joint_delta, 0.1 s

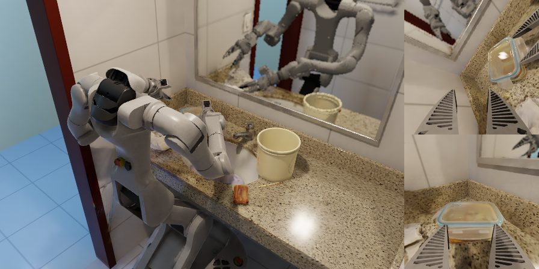R joints -58 -8 -42 -88 18 -39 12, 620 215 92, 54 71 -45, 79 -61 0, 96. L joints 94 31 2 -144 72 62 -69, 544 377 221, 82 22 -53, -34 -55 -76, 72. Camera -623 -839 1087, 63 53 -56, 64 -77 0

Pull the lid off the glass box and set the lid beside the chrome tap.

R516512493507500459495496 L500500500500500500500499
